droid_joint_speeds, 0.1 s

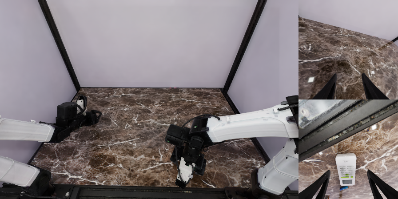R joints 70 92 54 -51 1 -88, 107 -158 51, 2 2 -100, 44 90 3, 84. L joints -17 77 22 28 1 -22, 349 291 107, 84 -27 -46, -11 -93 35, 56. Camera -176 -18 657, 77 3 -64, 3 -100 -1

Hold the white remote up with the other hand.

[0.01, 0.07, -0.06, 0.10, 0.01, 0.02, 0.15, 0.03, 0.03, 0.00, 0.02, 0.04, 0.01, 0.41]
